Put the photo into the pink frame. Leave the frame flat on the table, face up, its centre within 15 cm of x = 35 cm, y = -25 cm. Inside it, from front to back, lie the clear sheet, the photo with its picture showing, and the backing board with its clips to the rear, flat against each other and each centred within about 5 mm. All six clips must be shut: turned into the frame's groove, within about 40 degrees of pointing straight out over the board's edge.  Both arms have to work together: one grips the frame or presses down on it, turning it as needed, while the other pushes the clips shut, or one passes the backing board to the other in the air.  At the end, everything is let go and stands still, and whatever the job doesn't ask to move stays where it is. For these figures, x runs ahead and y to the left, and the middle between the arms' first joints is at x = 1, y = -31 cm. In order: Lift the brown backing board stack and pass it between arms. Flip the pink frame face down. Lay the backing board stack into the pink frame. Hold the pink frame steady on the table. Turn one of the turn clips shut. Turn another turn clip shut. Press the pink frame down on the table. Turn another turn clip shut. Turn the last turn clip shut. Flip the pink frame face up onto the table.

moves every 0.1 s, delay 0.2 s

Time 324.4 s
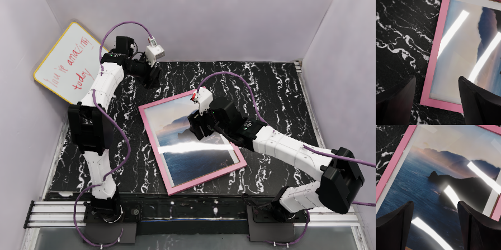C559 R512692371439553558569500572059 L468692419560567545562497421059

L458514474491475503500
L469515483493480503500
L482507494498487502500
L489503497500491501500
L492498500502494501500
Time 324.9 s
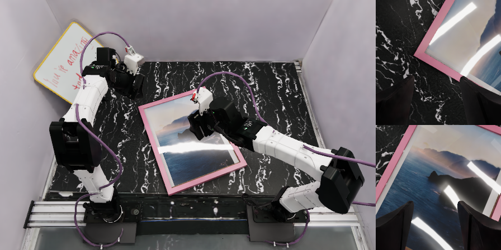C559 R512692371439553558569500572059 L454696408544575549581491441059

L494494502503496501500
L494493502504496501500
L495493502504496501500
L495494502504497500500
L497496501502498500500
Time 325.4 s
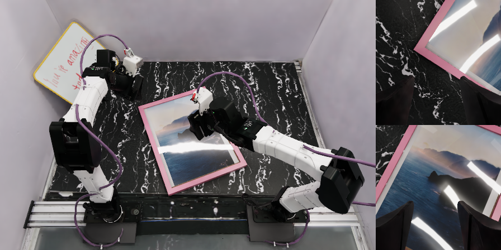C559 R512692371439553558569500572059 L453697407542576550582492444059

L498500502
L499503501
L499504500
L500504500
L500504500
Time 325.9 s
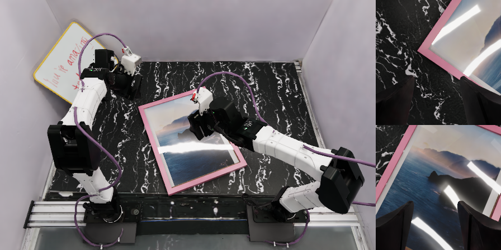C559 R512692371439553558569500572059 L452695408541574553583493445059

L500503500
L500503500
L500503500
L501503500
L501503500
L501503500
L501503500
L501503500
L501503500
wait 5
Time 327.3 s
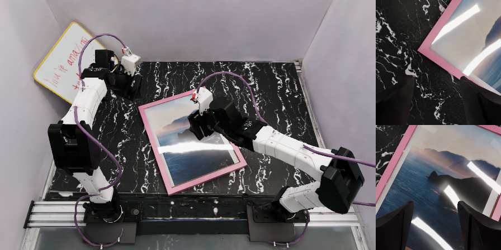C559 R512692371439553558569500572059 L452696408541575552583493445059

hold
hold
hold
hold
hold
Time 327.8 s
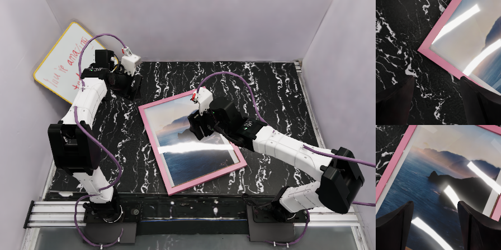C559 R512692371439553558569500572059 L452696408541575552583493445059

done
